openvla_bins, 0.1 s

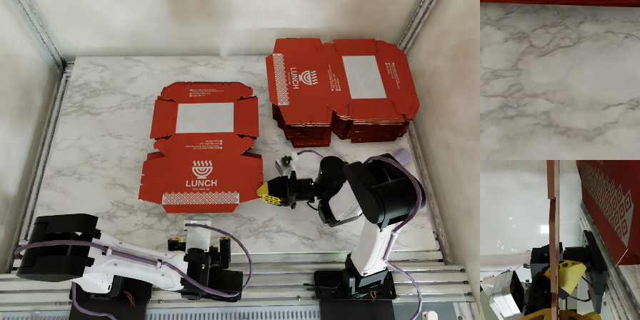R 55 85 922, -100 7 1, 4 48 88, 1. L -97 204 902, -2 -28 96, 100 0 2, 93. Camera 967, 2 -46 -89

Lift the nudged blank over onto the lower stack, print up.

128 127 126 129 128 128 0 128 128 128 128 128 128 255
